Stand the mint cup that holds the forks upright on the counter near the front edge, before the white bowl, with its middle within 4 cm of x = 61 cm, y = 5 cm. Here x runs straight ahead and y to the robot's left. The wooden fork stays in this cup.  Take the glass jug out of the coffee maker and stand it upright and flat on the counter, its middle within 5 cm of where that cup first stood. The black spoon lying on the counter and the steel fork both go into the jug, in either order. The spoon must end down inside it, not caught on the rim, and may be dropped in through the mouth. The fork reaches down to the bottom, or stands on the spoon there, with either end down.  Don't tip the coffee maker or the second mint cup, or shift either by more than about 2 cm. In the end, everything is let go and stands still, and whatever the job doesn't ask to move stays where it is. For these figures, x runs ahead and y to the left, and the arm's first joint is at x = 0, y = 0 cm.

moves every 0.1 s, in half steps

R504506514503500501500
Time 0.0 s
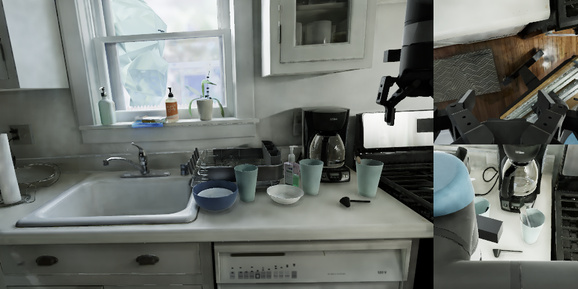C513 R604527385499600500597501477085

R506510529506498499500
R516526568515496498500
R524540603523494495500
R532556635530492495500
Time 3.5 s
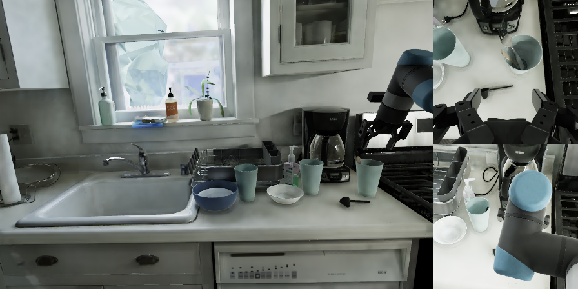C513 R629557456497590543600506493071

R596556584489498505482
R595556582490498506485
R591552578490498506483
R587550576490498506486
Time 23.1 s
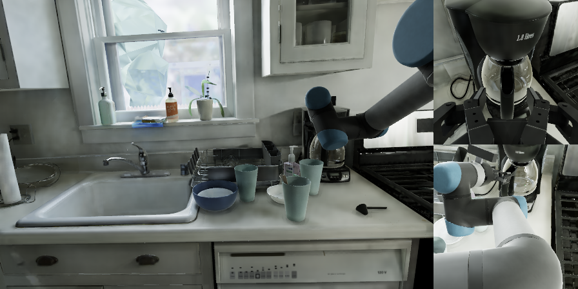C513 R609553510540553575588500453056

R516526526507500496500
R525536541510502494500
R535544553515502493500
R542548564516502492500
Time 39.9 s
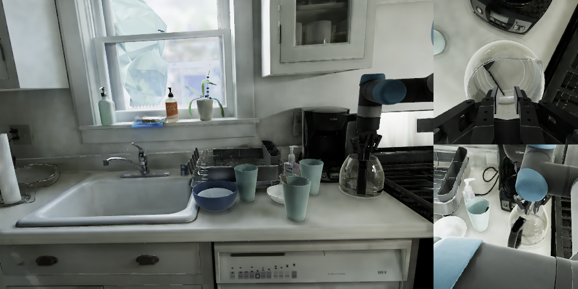C513 R637575485499600503595500533023

hold
R500488500507500503500
R500474500512500504500
R488446496527502509500
R479418492541504513500
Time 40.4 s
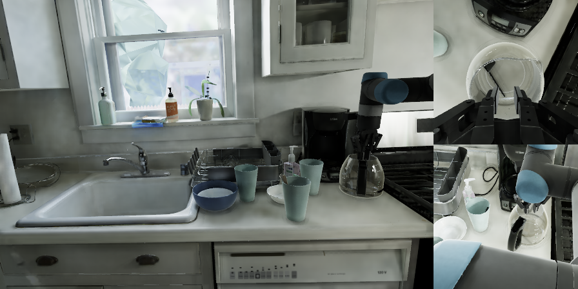C513 R636573485497600508594500533023

R449404475545512512500
R422398461545518512500
R388406440537528507508
R357416424529534505508
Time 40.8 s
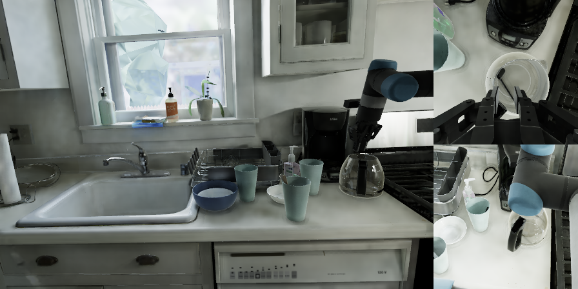C513 R628562481494597526597499526023

R338424412523538502512
R326430405519540500512
R321434401518542498512
R319436400517544497509
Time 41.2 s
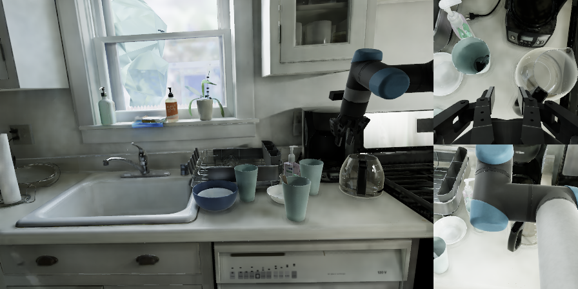C513 R610555472498594533599498512033

R318444399517544497509
R316452400516544495508
R316466400516544495506
R314480401516546495500
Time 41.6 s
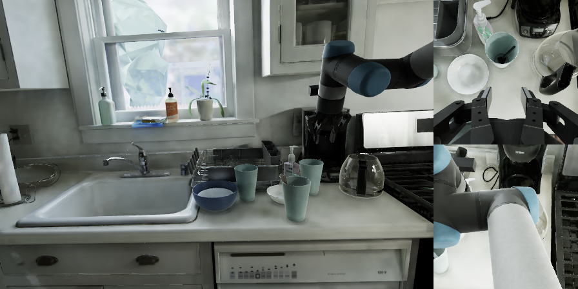C513 R586549459508592539600495491042

R315496403516546495500
R314510404515546493500
R316520407515546493500
R319528409514544492500
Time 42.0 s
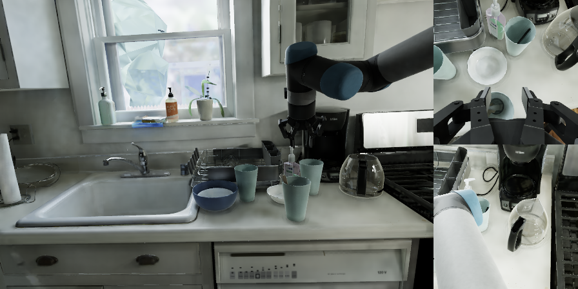C513 R563549447518589542596494472043

R351526425512536493500
R379522441510530494500
R419514461507520496500
R452508476503512498500
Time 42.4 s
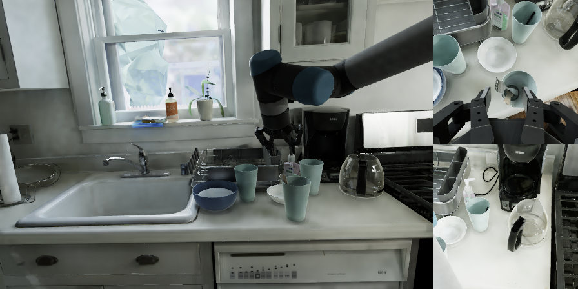C513 R548553440526587542591492459043

R474502488502506499500
R487500494
R494498499
hold
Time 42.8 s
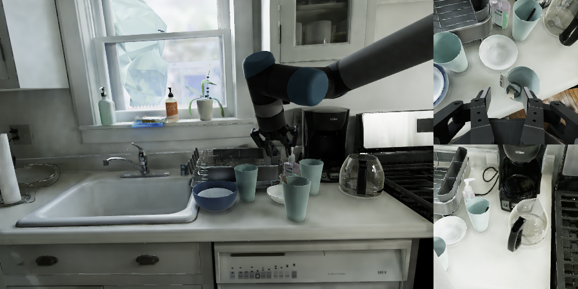C513 R545553439527586542590492458043

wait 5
R500504504500502500500
R499508510
R499520522500506500494
R499532533500510500494
R505548542500510500493
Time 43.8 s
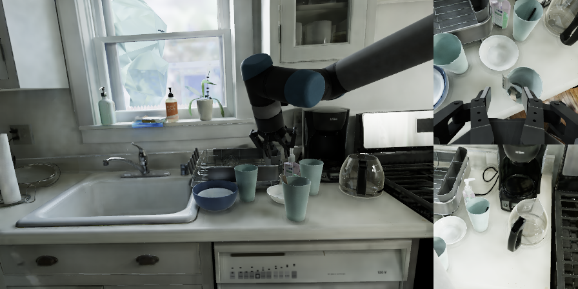C513 R545555440528586542589492456042

R512560546501508502490
R516562542
R519560538
R516548526
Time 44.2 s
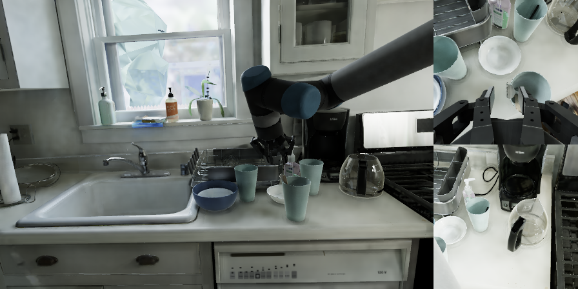C513 R546561446529586542588493454034

R513536518
R511524510
R508516505
R507512503499500498492
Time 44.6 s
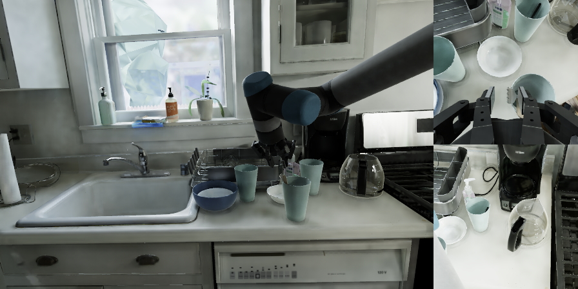C513 R547564447529586542588493453033

R506510501499500498492
R504508500499500498467
R504506500499500498467
R503504501500500500472
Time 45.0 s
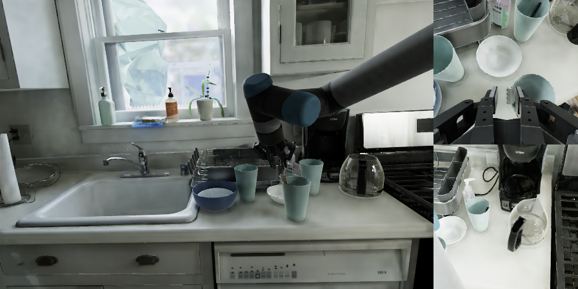C513 R547565447529586541588493454020

R503502501500500500475
R500500500500500500485
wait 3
R498486501
R497472502
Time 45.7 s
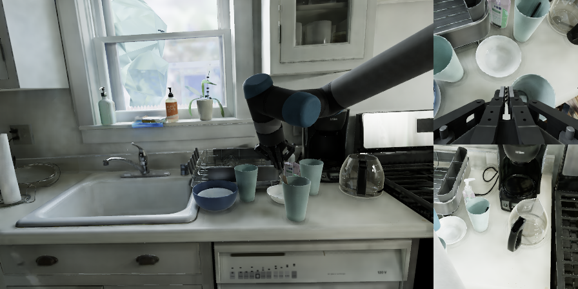C513 R548565447529586541588492454004

R492432503
R487394506
R482356509
R479330508
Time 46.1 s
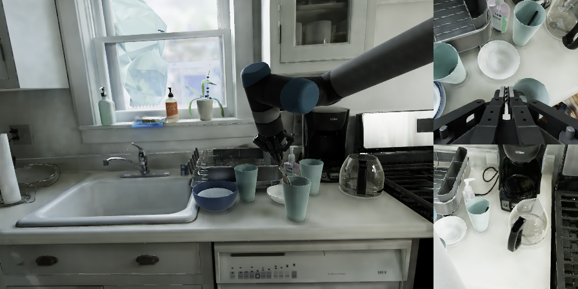C513 R547556448530586540588491454004

R480318510
R484312512
R510330520504496502496
R534348528506492501496
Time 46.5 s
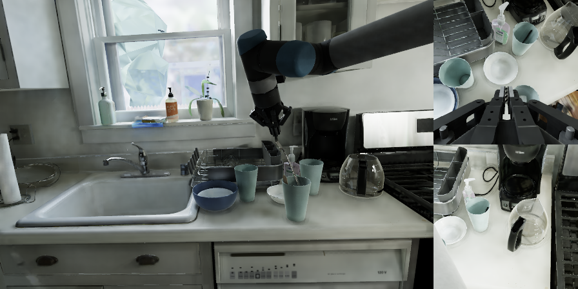C513 R545538450530586540588491454004

R578384543507486500496
R616416558509482499496
R648442568509478499496
R669462576511476498496
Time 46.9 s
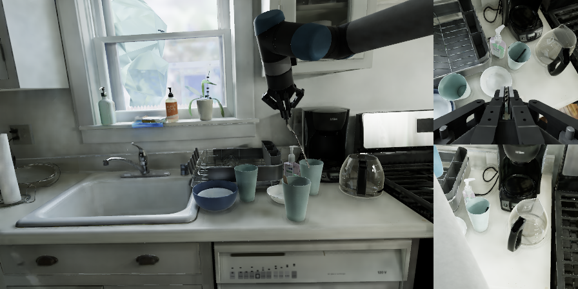C513 R558526457527585545591492460004

R680472579511476498496
R687478582512474497496
R685482579512474497496
R682482578512474497496
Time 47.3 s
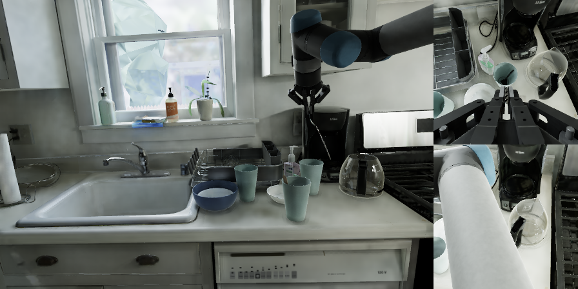C513 R580524467523583551595493469004

R650484565511480498496
R620486550509484499496
R579488533507490500496
R547488518504494500496
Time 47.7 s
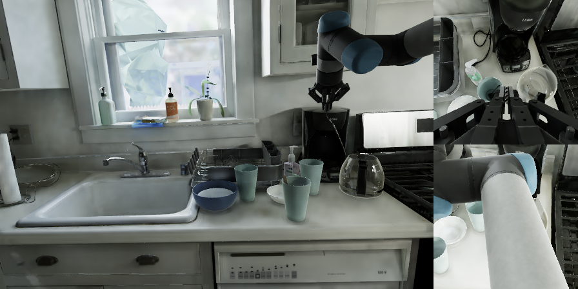C513 R596523474520581555597493476004

R524490509
R511490503
R504490500
R502490499
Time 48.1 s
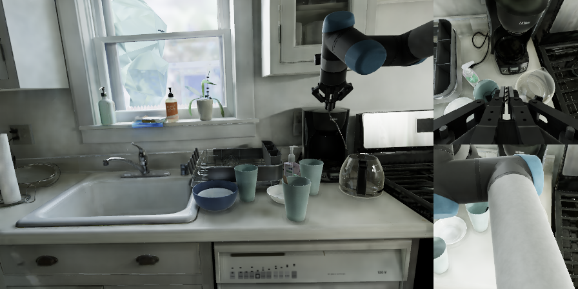C513 R598523474520581555597492477004

R499492498
R499494498
R497496499
hold
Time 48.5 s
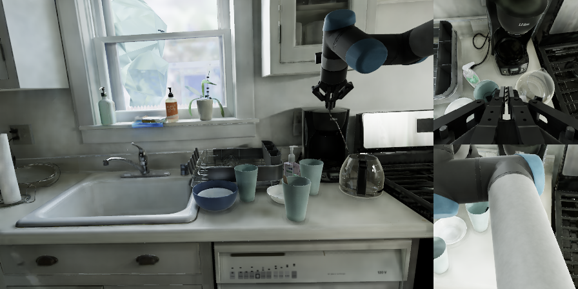C513 R598522474519581556597493477004

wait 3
R511504507
R525508513
R561516530
R594526545
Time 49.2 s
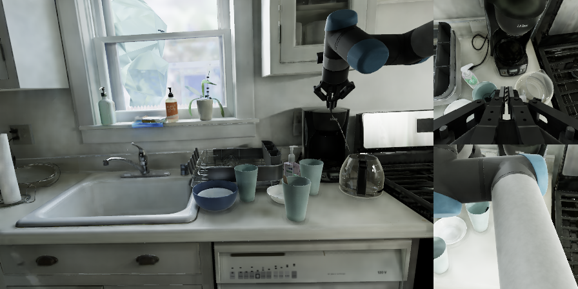C513 R599522475519580556597493477004

R616544555
R627558560
R617580552
R604596546
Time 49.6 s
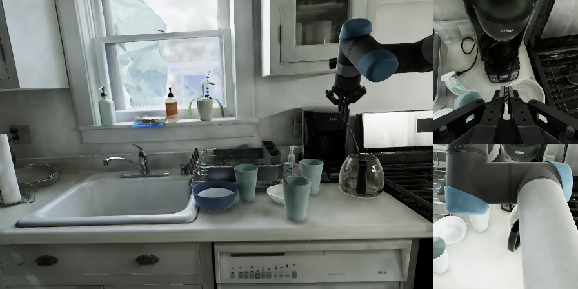C513 R614528482519580556597493477004

R582618534
R564632524
R550644516
R542648511
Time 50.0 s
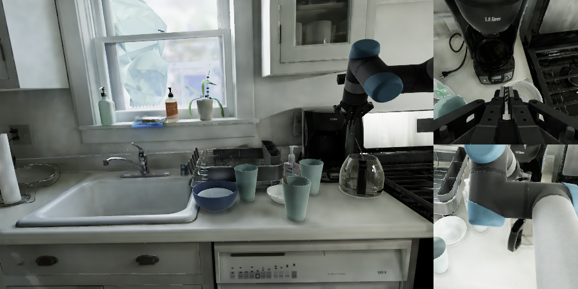C513 R622540486519580556597493477004

R535638507
R529626505
R523604502
R518586503
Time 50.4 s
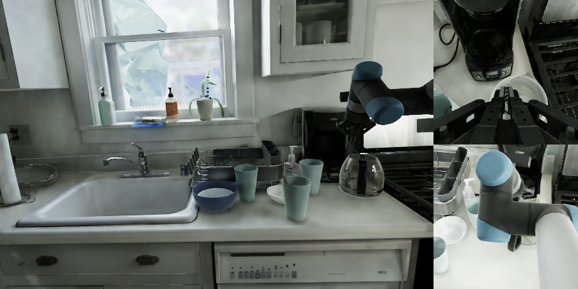C513 R625555487519580556597493477004

R513566502
R510550501
R507534500
R506524499
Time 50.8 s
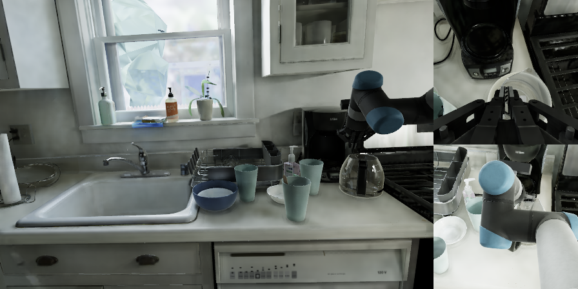C513 R627562487519580556597493477004

R504516500
R504512500
R504510500
R504510500
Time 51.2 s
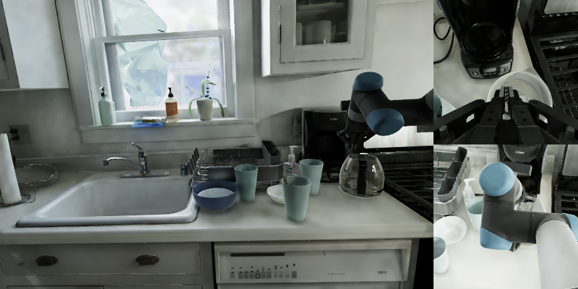C513 R627563487519580556597493477004

R504508500
R502506499
hold
hold
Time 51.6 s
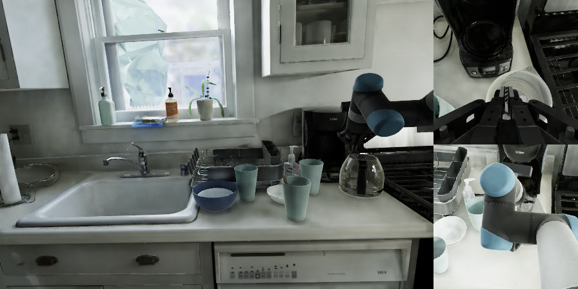C513 R627564487519581556597493477004

hold
R500498500500500500532
R500498500500500500532
R500498500500500500532
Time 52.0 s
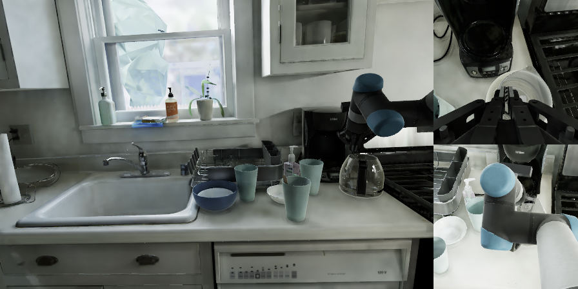C513 R627564487519581556597493477004

R500496500500500500532
R499486494500500500524
R495476489500500500509
R490444473
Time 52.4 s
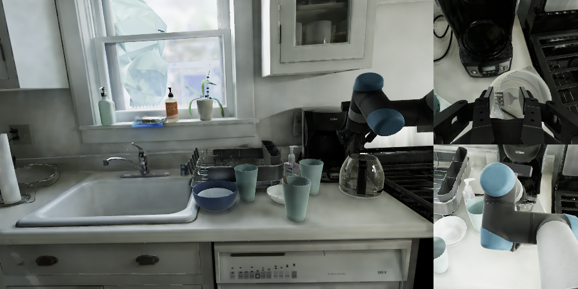C513 R627563486519581556597493477036

R485416457
R480394444
R477380436
R479394443
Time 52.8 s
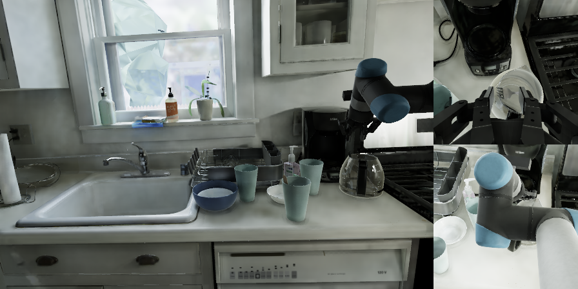C513 R625552481519581556597493477036

R482410452
R486438466
R490458480
R494474490
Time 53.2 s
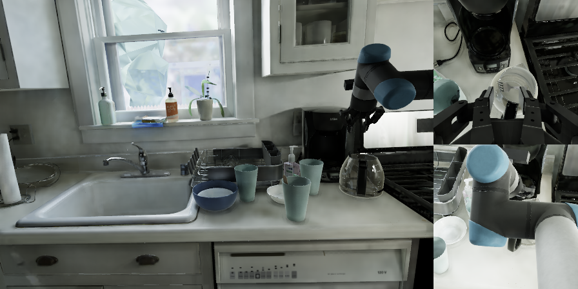C513 R624545476519581555597493477036

R495482496
R496488498
R497490499
R497490499
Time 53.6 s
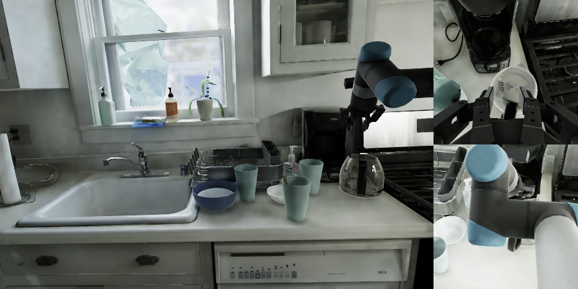C513 R624543475519581555597493477036

R498492501
R498496501
hold
hold
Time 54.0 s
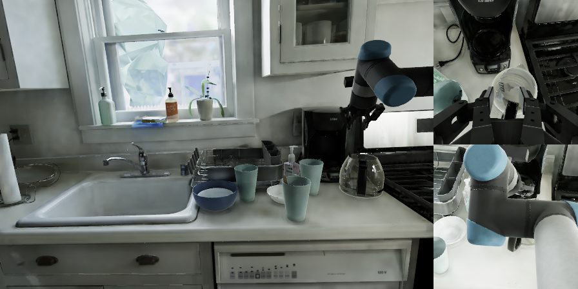C513 R623542475519581556597493477036

hold
hold
hold
hold
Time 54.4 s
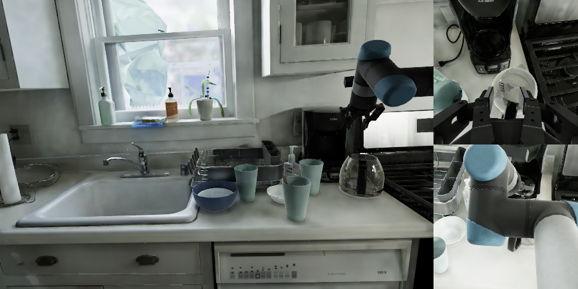C513 R623542475519581556597493477036

hold
hold
hold
hold
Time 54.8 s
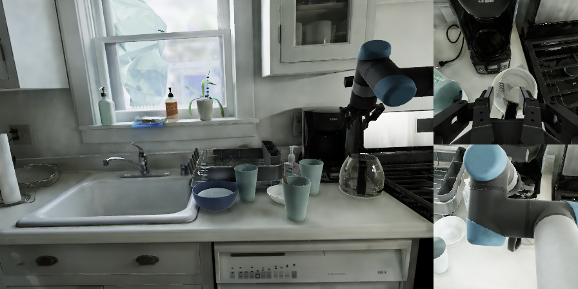C513 R623542476519581556597493477036

hold
hold
hold
hold
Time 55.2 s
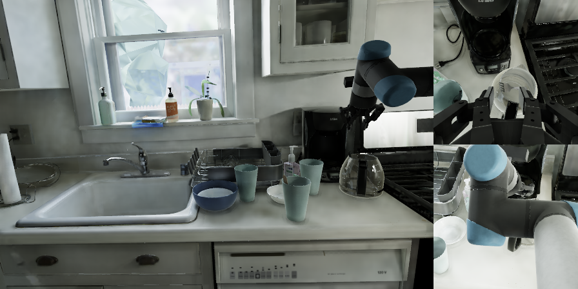C513 R623542476519581556597493477036

done
